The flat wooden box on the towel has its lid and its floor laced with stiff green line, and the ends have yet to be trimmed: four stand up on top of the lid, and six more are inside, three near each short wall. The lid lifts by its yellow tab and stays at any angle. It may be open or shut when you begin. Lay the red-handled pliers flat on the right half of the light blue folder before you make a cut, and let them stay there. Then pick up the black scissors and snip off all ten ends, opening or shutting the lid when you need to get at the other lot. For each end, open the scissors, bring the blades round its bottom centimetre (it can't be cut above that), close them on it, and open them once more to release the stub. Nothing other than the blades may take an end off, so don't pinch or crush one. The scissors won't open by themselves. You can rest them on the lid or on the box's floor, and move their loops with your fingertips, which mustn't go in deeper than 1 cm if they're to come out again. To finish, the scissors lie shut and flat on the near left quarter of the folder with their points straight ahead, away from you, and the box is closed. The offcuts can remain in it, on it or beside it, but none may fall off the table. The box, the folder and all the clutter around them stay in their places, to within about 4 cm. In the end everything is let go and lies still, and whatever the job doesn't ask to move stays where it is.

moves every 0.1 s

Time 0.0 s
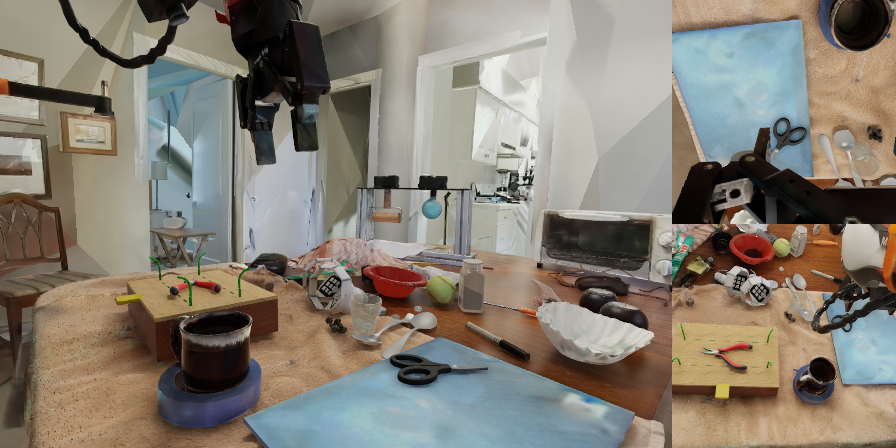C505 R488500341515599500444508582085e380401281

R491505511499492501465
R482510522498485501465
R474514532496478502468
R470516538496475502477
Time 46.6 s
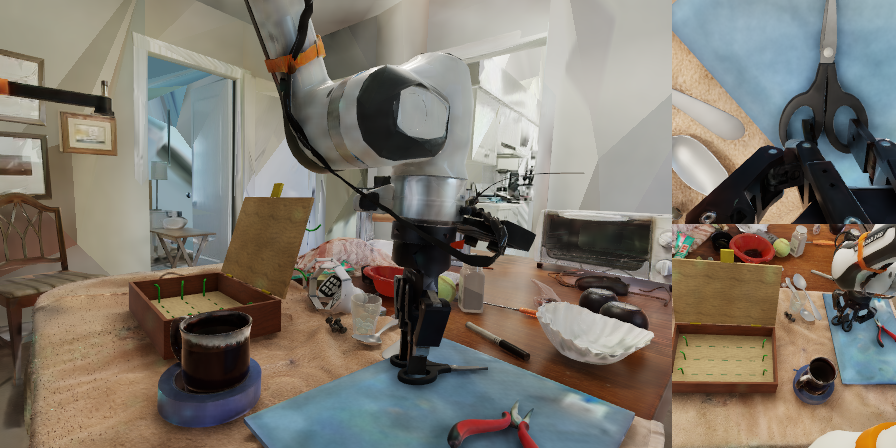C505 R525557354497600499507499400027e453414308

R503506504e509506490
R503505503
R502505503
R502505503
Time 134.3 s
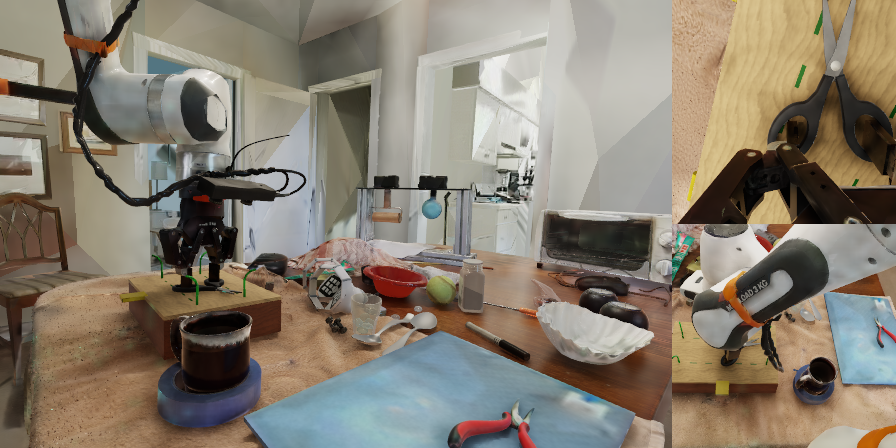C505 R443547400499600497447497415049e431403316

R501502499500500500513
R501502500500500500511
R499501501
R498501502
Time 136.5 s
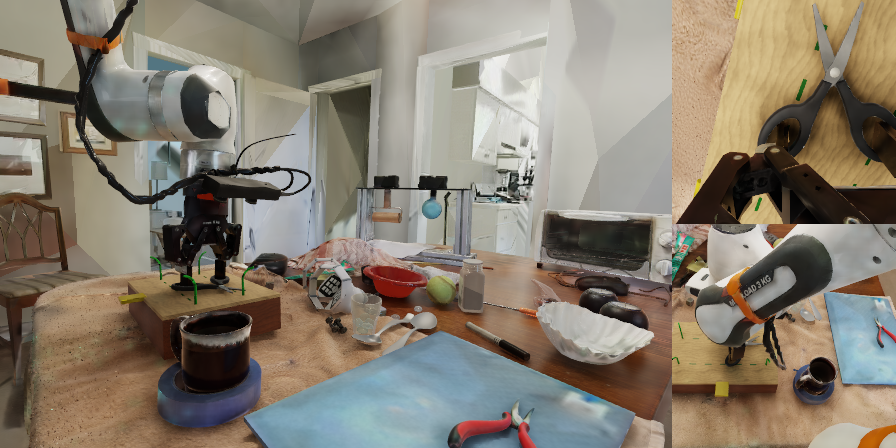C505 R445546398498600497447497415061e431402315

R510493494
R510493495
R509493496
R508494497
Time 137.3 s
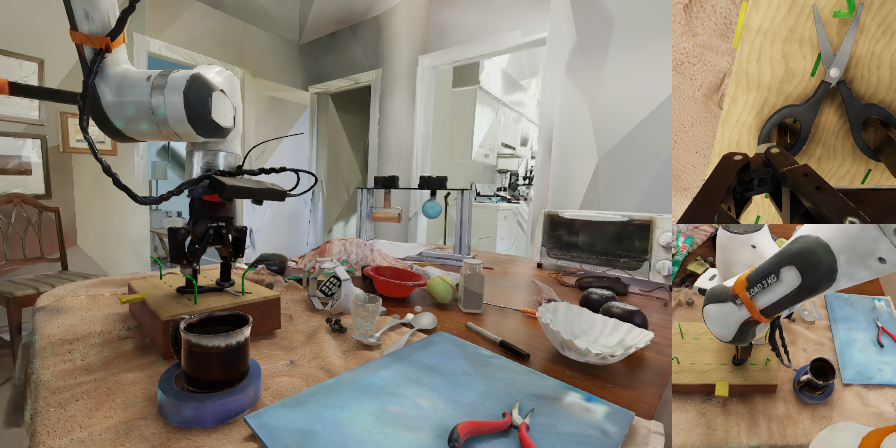C505 R448547396499600497447496415061e430402314

R504494501
R503494501
R502495501
R501496500
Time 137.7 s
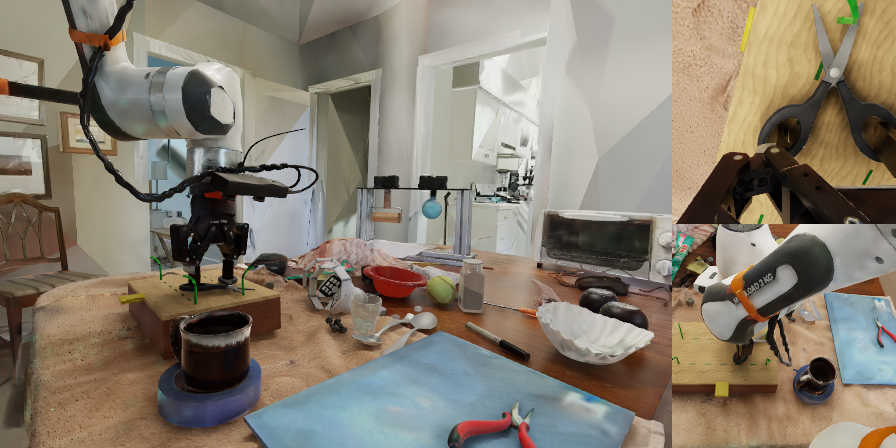C505 R450546396500600497447497415061e428401314

R499498500
hold
hold
hold
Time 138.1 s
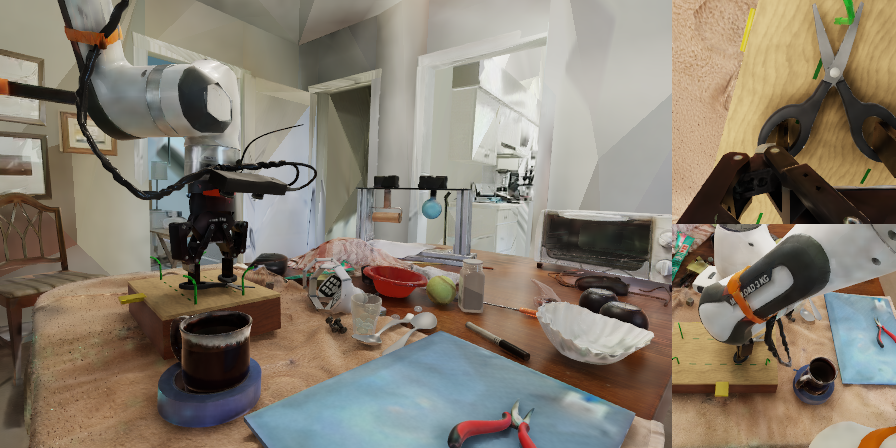C505 R449545396501600497448498415061e426401314

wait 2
R499501502
R499501502
R499503502
R499506501
R499506501
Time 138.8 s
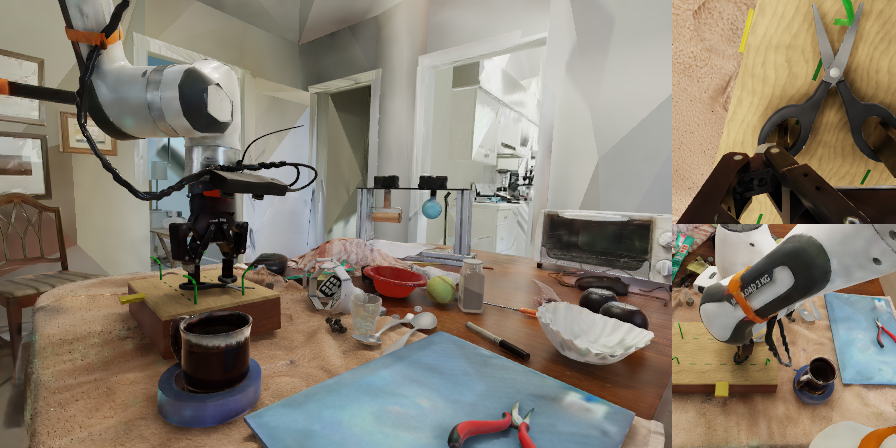C505 R449545396501600497447498415061e427401314

R499505501
R499504501
R500503502
R500503502
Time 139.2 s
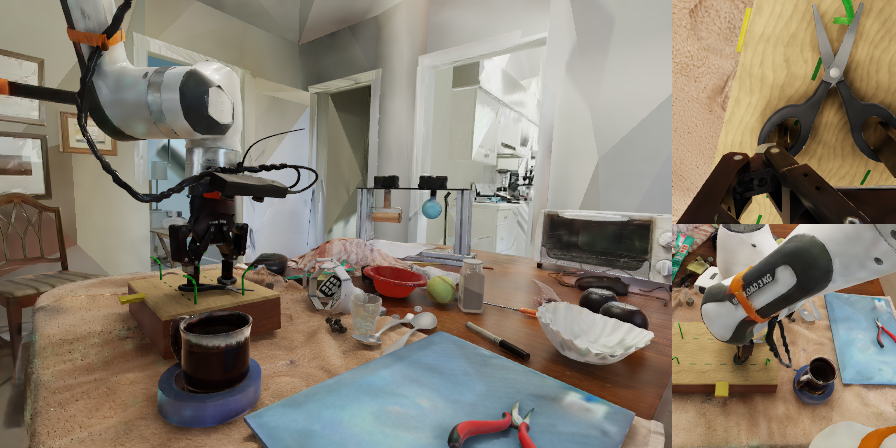C505 R449546396500600497447497415061e428401314

R500503502
R500502502
R500501502
hold
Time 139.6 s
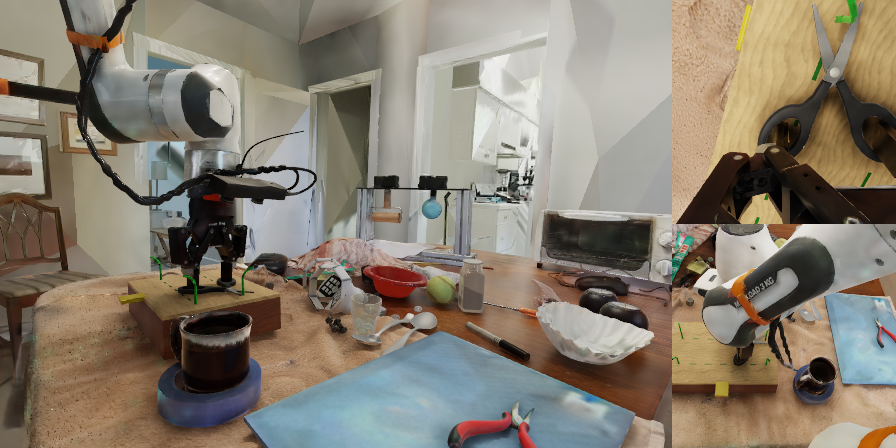C505 R449547396500600497448497415061e429402314

R501499502
R501499502
R501499501
hold
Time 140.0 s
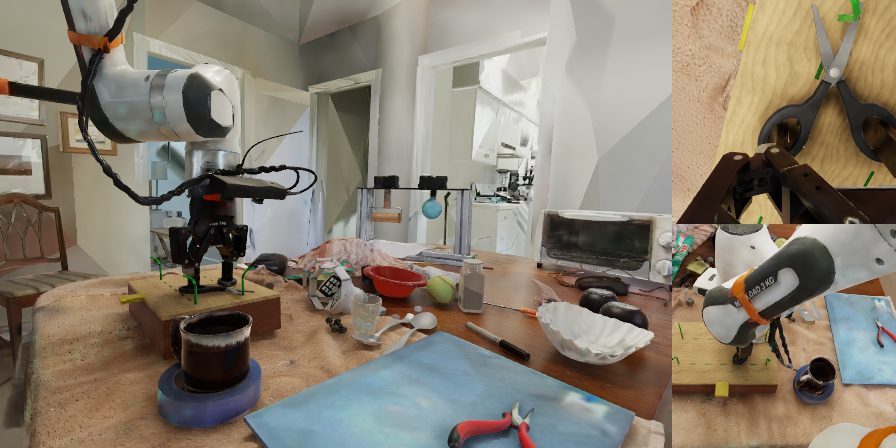C505 R449547396500600497447498415061e429402314

hold
hold
R500500499500499500460
R500500499500499500460
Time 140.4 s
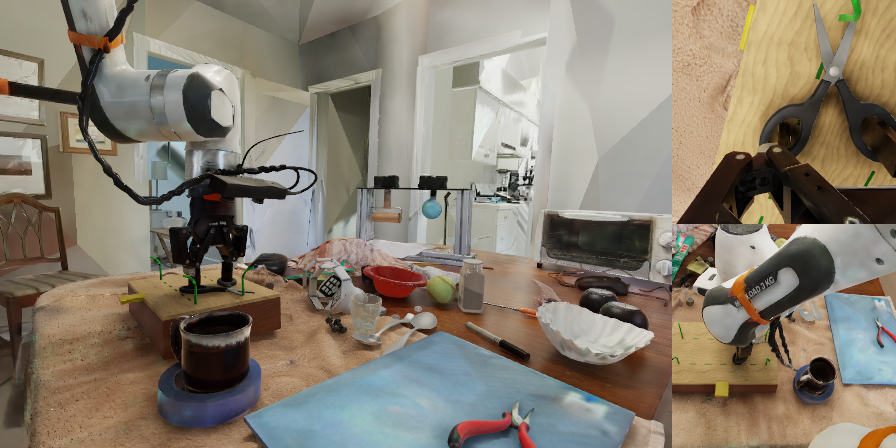C505 R449547396500600497447498415054e429402314

R500500499500499500461
R500500499500499500469
R500500499500499500478
R500500498500499500487
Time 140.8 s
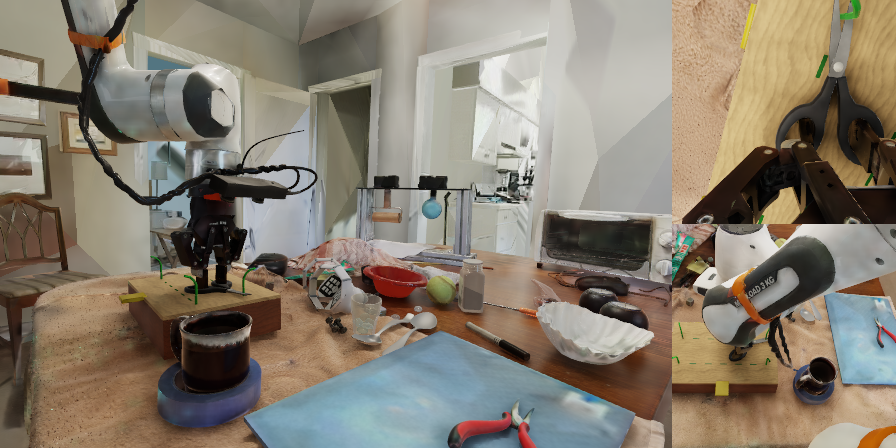C505 R449547397500600497447498415031e429402314

R500500498500500500488
R500500498500500500488
R500500498500499500488
hold
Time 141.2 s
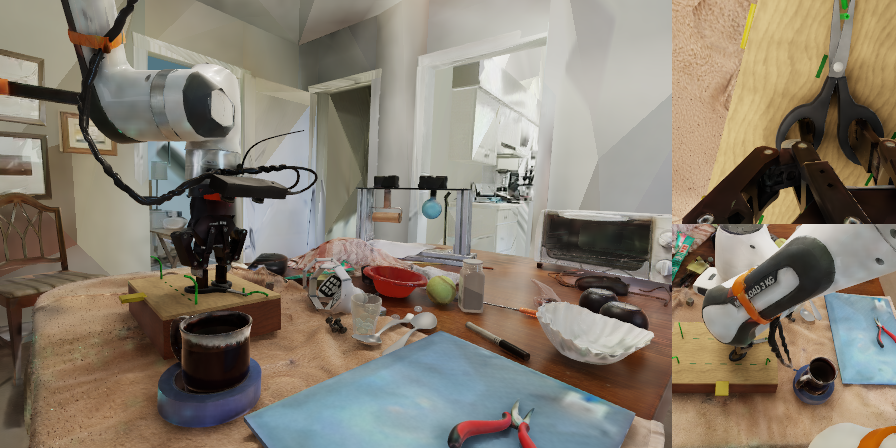C505 R449547397500600497447498415031e429402314

hold
hold
hold
hold
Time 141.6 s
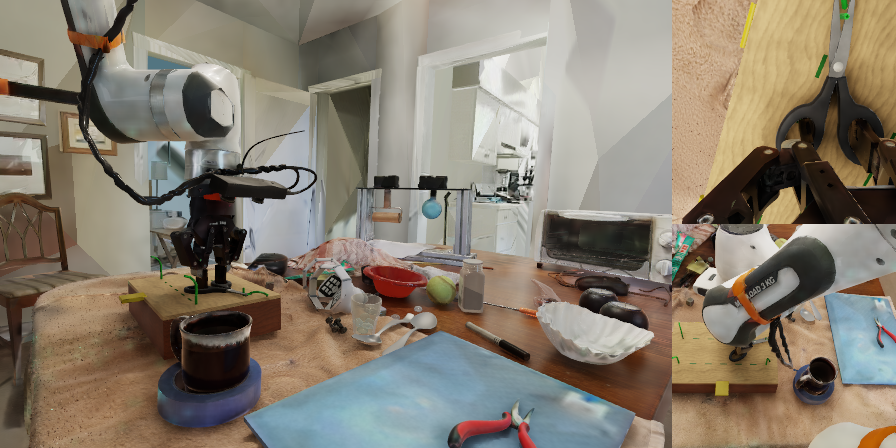C505 R449546396500600497448498414031e429402314

hold
hold
hold
R502502498500501500517
R504504497500501500517
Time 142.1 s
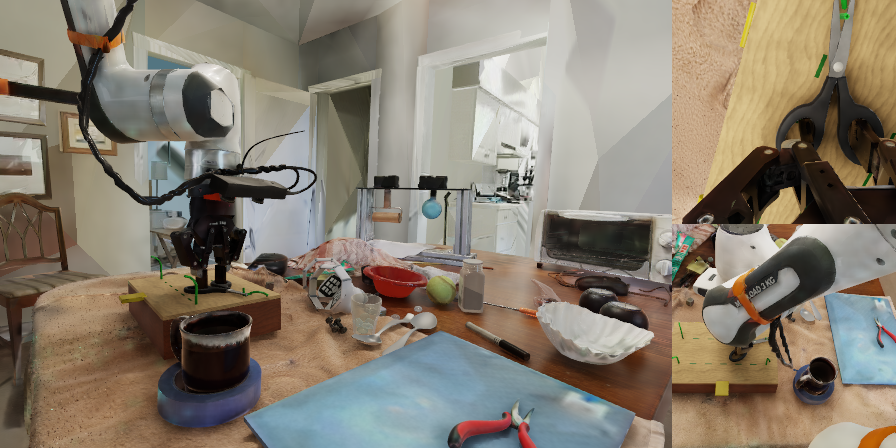C505 R449547396500600497448498414035e429402314

R505505497500501500517
R504504498500501500509
R503503501
R501502501
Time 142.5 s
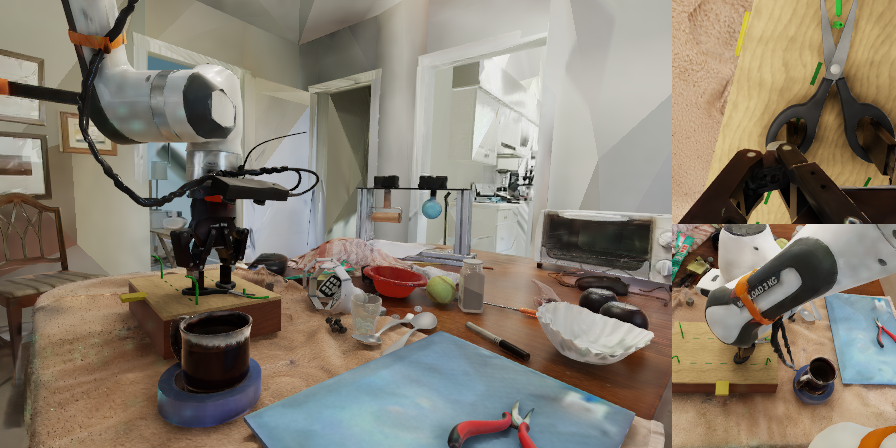C505 R450547395500600497448498415048e429402314

R501502501
R501502501
R501502502
R501502501
R500502501
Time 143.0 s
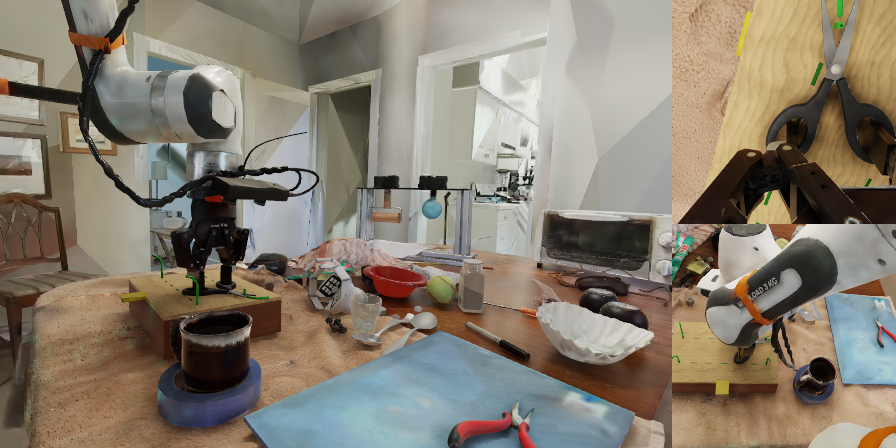C505 R450547395500600497448498415048e429402314

R500502501
R500502501
R500502501
R500502501
R500502501
R501502501500500500513
R501503501500500500513
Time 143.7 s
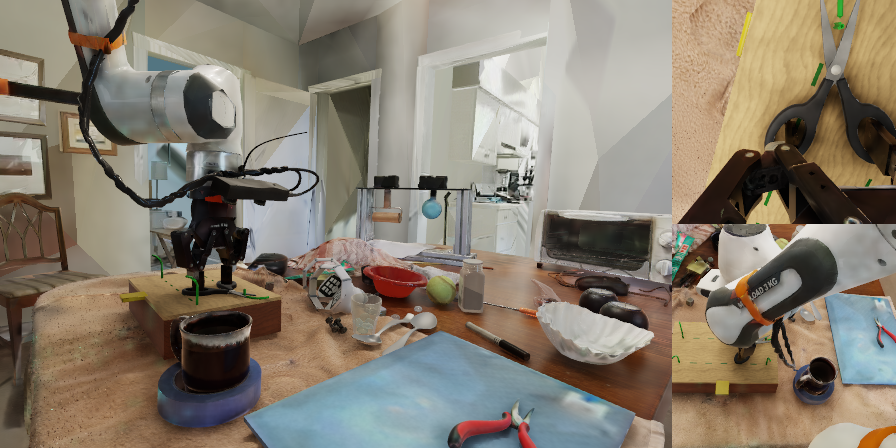C505 R451547395501600497448498414054e429402314

R501503501500500500511
R499502503
R497494504
R496487504
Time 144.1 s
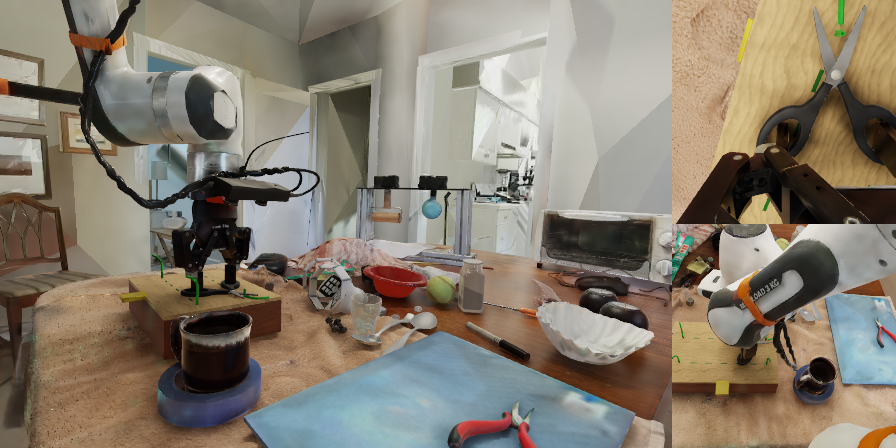C505 R451548395501600497449498414061e429402314

R489488508501501501500
R482489510501501501500
R476492512
R473494514
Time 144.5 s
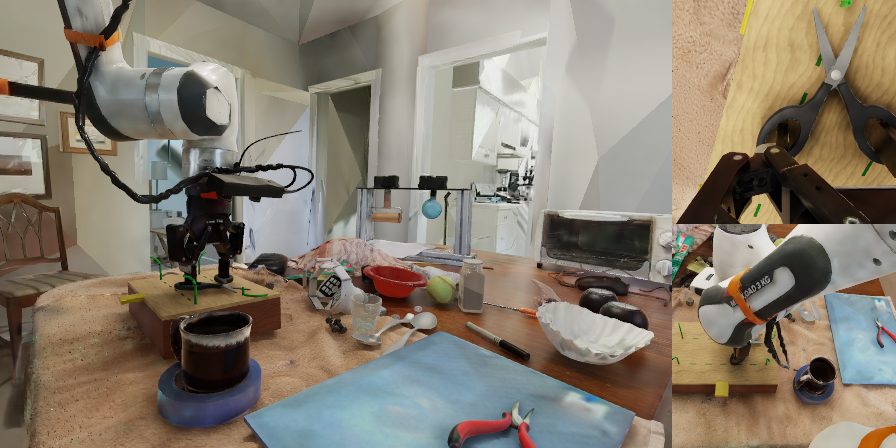C505 R447546398499600498449498414061e428401314

R475495516500506499500
R476496519500512499500
R484496515500511499500
R492496512500508500500
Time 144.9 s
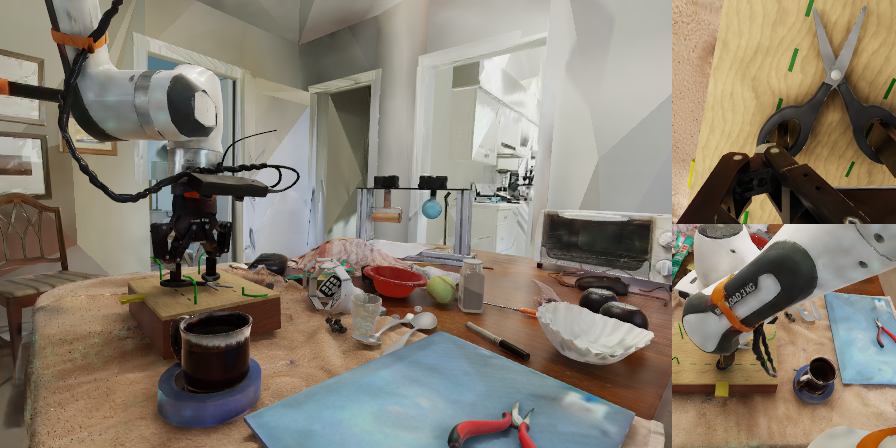C505 R440546401500600498444498417061e427401316

R498496508500521499500
R501496507500535499500
R500496506500546499500
R498495507501551499500
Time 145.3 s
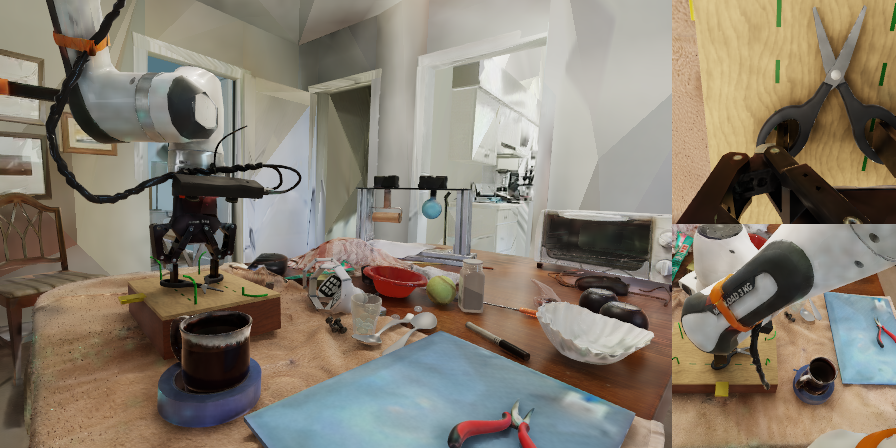C505 R440546401499600498421498438061e426402317

R501493498500538499500
R504492490500524498500
R506493485500512498500
R508494482500507497500
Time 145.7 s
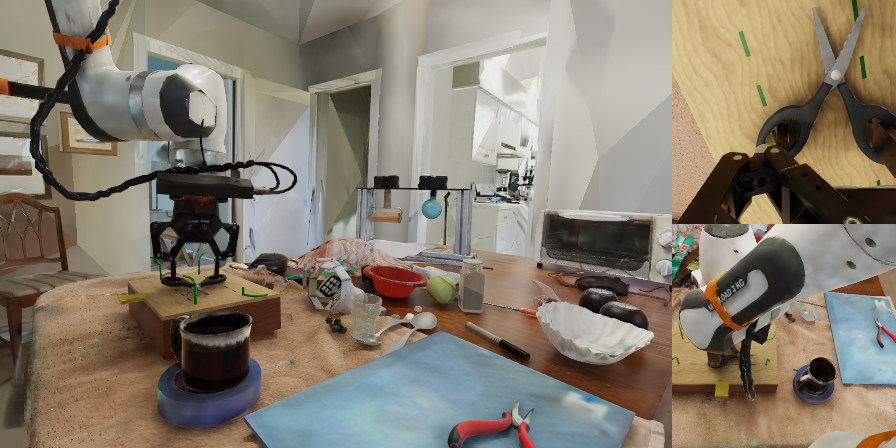C505 R441546400498600499409498459061e423401317

R507495482500504497500
R505495486
R504495488
R503496490
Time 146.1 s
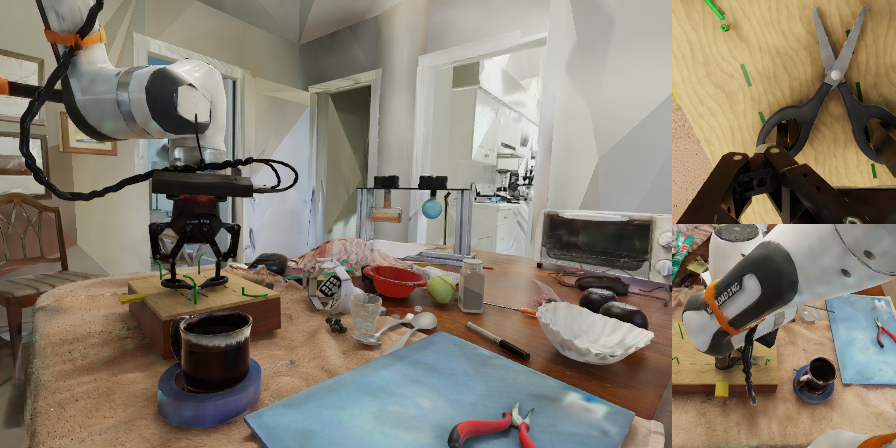C505 R443546396499600499408499462061e418399316

R503497490
R502498490
R502499491
R501499493
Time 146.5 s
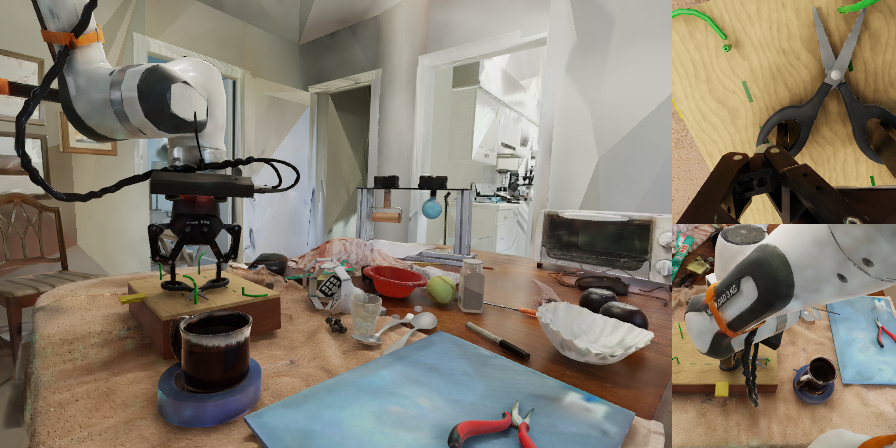C505 R444546393500600499408499462061e415399316

R500499495
R499498498
R499497499
R499497500
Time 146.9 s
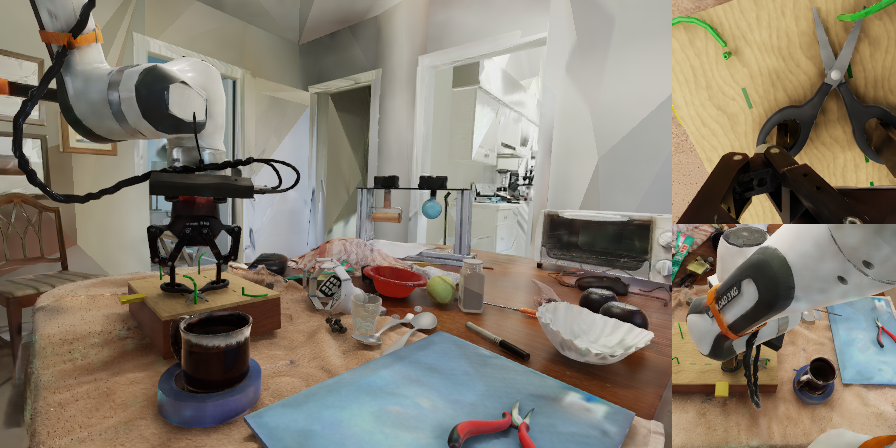C505 R444546393500600499408500462061e415399316

R499497500
R499497499
R499498499
hold
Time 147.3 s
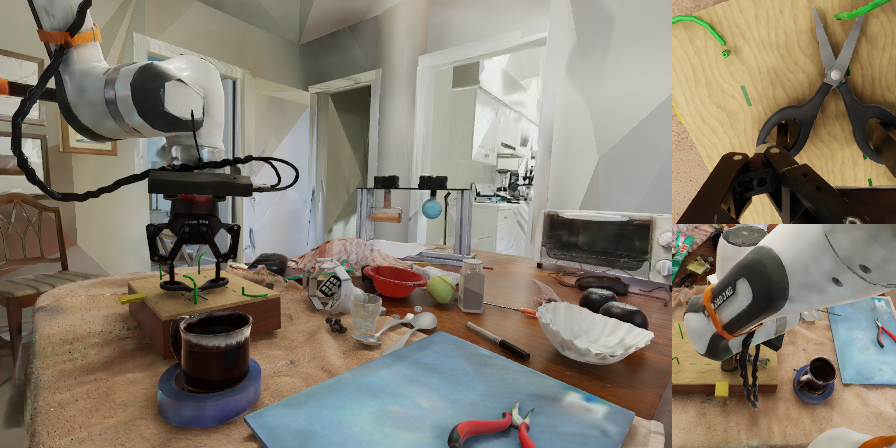C505 R444546393500600499408500462061e413398316

hold
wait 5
R499502501
R499504501
R499504501
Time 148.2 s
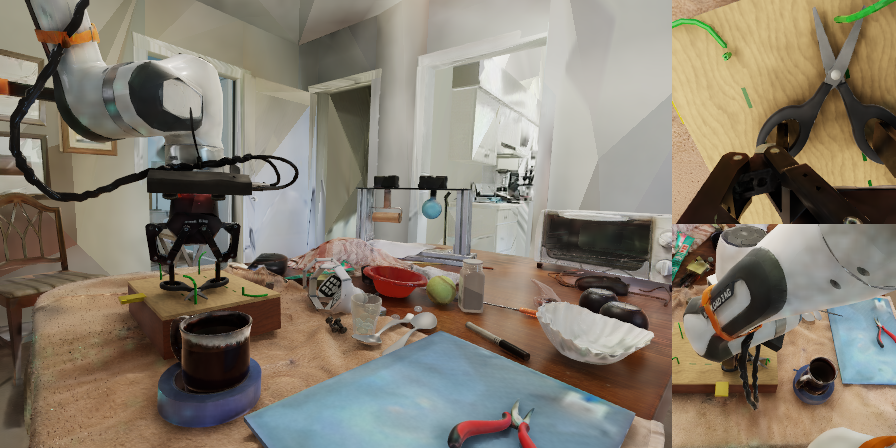C505 R444545392501600499408500462061e412398316

R499504501
R500503501
R500502501
R501502501
R501502501
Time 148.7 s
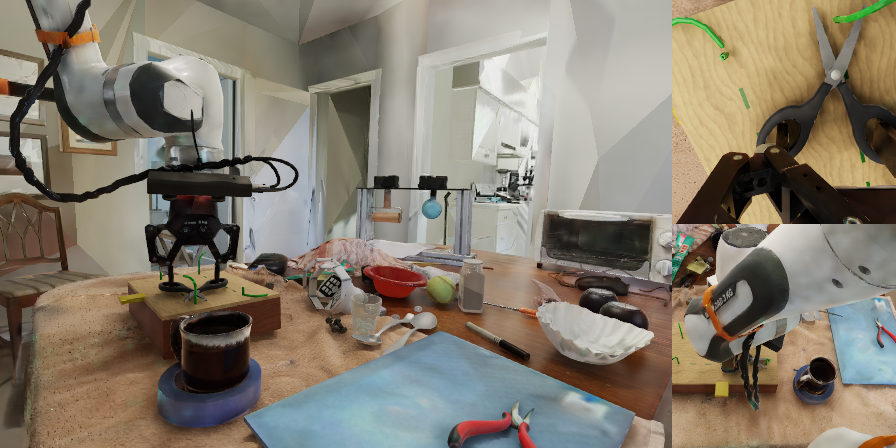C505 R444546392501600499408500461061e413398316

R501502501
R500501502
R500501502
R501500503
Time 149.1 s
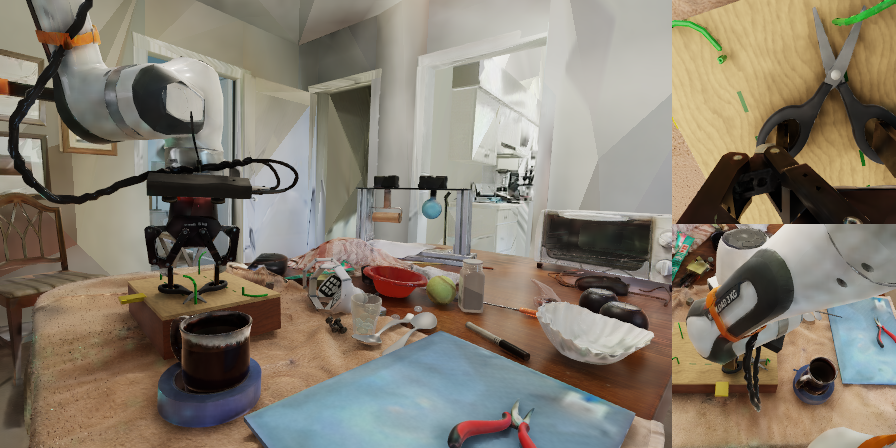C505 R444547392500600498408500462061e414398316

R501499503
R501499502
R500499502
hold
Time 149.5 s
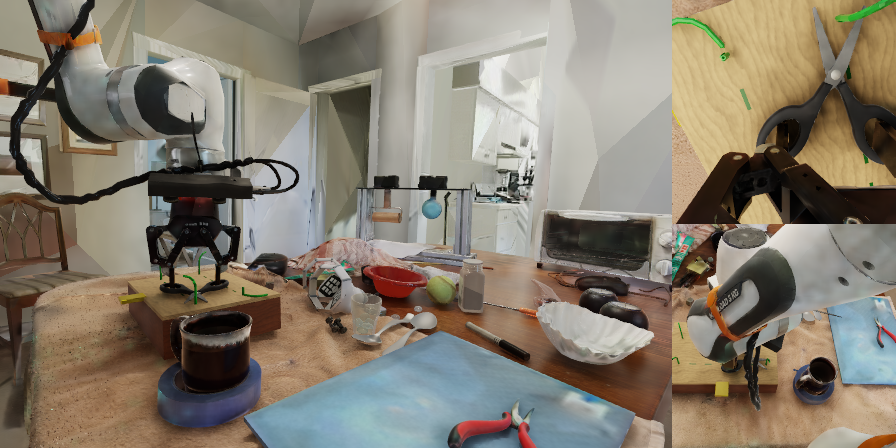C505 R444546392500600499407500462061e415399316

hold
R500500500500499500460
R499500500500499500460
R499500500500499500460
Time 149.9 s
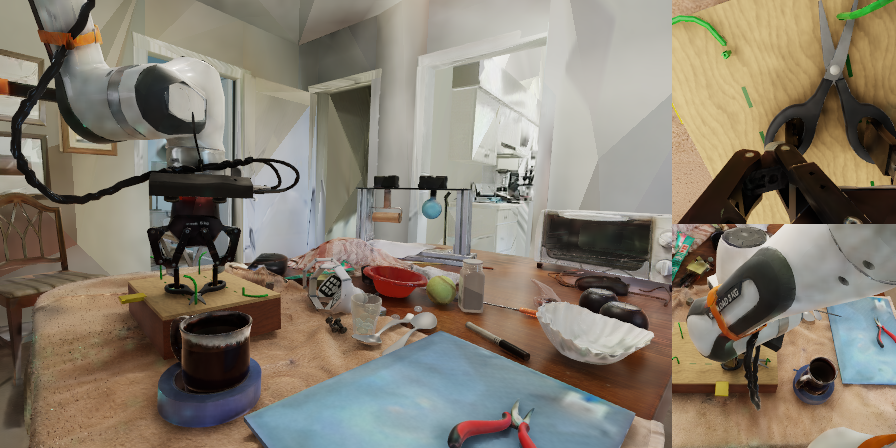C505 R444546393500600499408500462046e415399316

R499500499499499500469
R499500499499499500478
R499500499499500500487
R499500498499500500490
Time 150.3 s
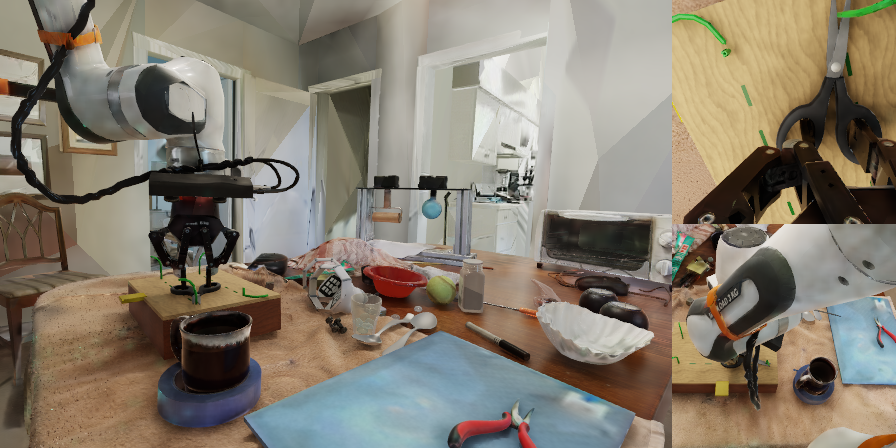C505 R444546393501600499408500462029e415399316

R499500498499500500490
R499500498499500500490
R499500498
R499500498
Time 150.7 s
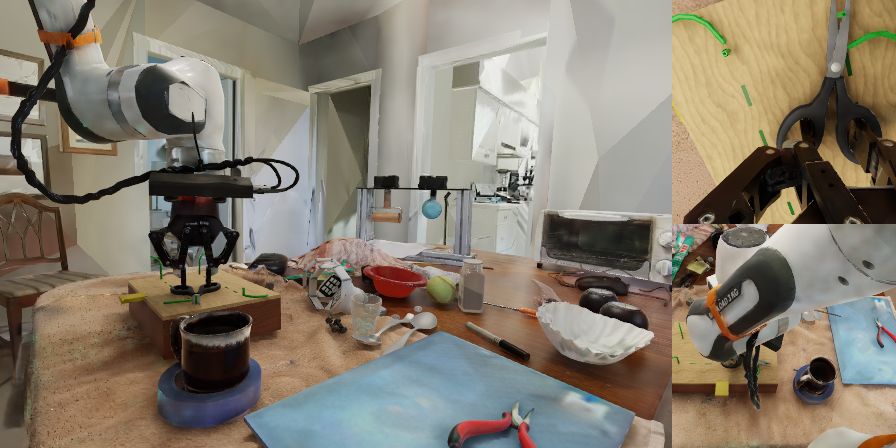C505 R444546393501600499408500462029e415399316

R499500498
R499500498
R499500498
R500500498
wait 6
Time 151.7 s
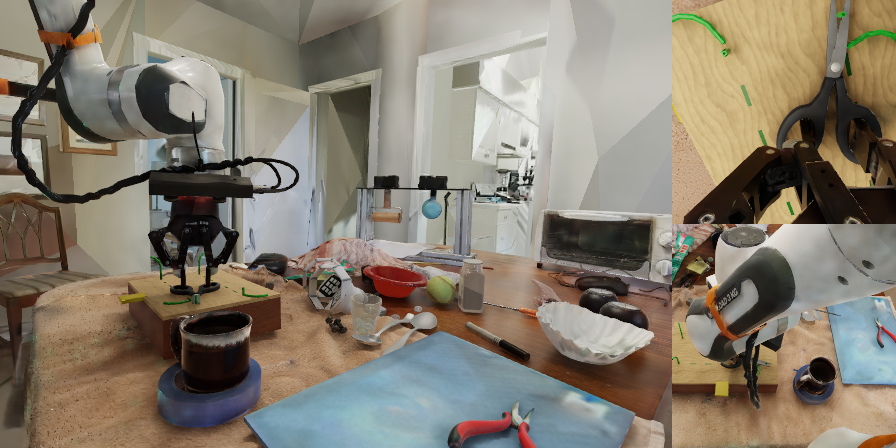C505 R444546393500600499408500462029e415399316

hold
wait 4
R501503496500500500519
R502505494500500500519
R502506494500500500518
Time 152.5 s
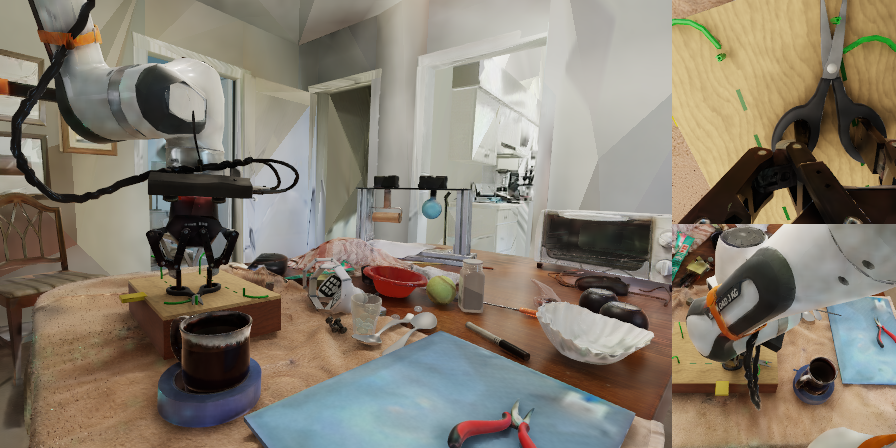C505 R444547391500600497408499461042e415399316

R503504498501500500510
R502503502
R501502503
R501502503
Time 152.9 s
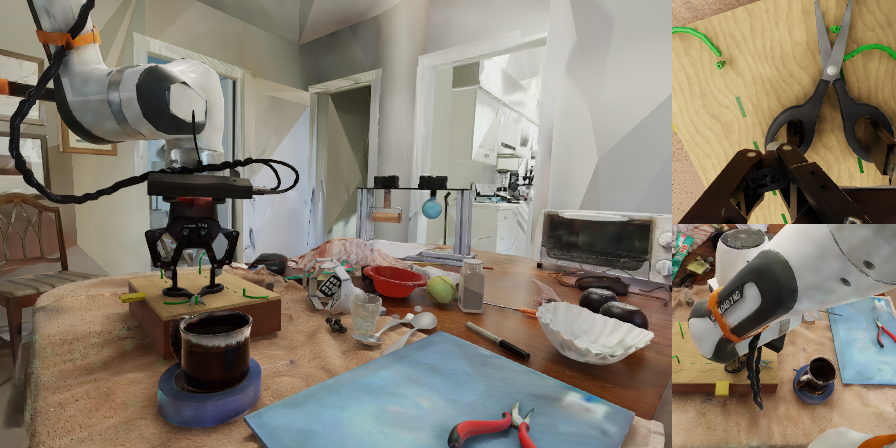C505 R444547391501600496408499461048e415399316

R501502503
R501502503
R501502503
R501502503
R501502503
R501502503
R501502503
R501502503
R501502503
R501503503503501500513
R501503502503501500513
R501503502503500501511
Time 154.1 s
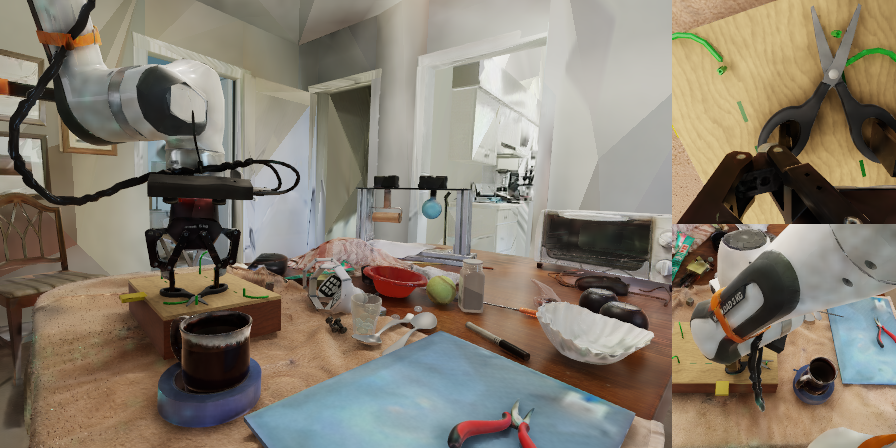C505 R445547390501600496408499462059e415399316

R499502504
R498494505
R498488506
R495488513
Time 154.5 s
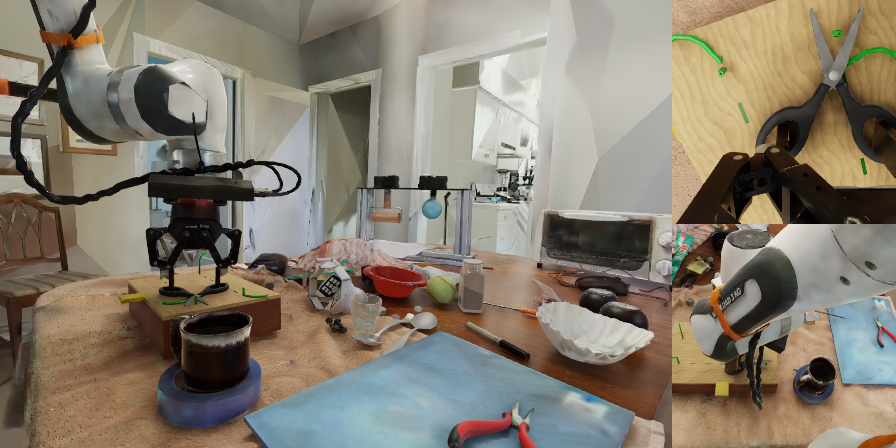C505 R445547390499600498407498463061e415399316

R494489519
R491491526
R490491532
R493493529500505500500
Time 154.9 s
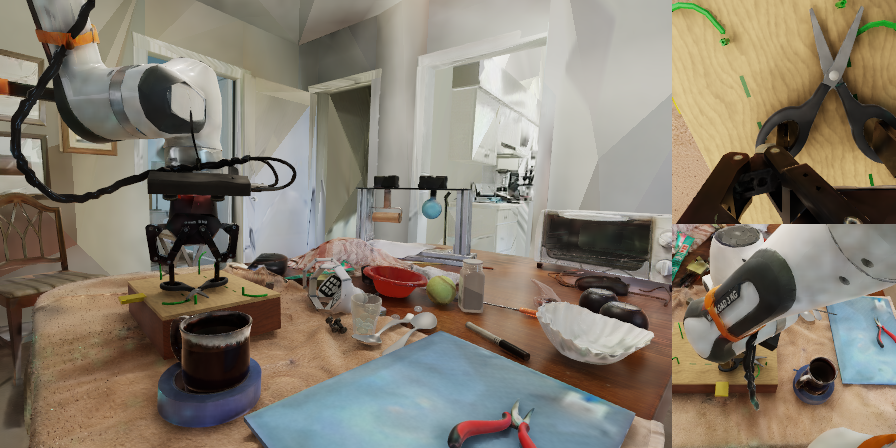C505 R443546395502600499408501462061e416399316

R497495523500510501500
R500496516500509501500
R501496511499506501500
R499495509500526500500
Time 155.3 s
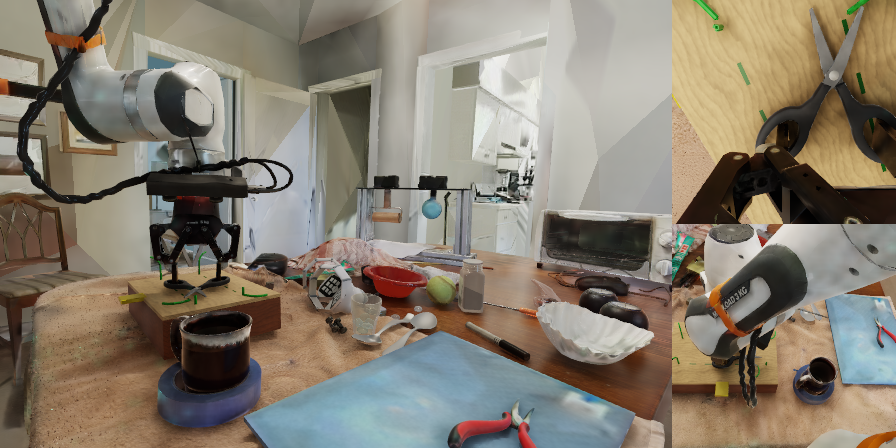C505 R443546398500600499404500471061e421400317

R499493508500548499500
R498493508500565498500
R498492509500573498500
R499491509501574497500
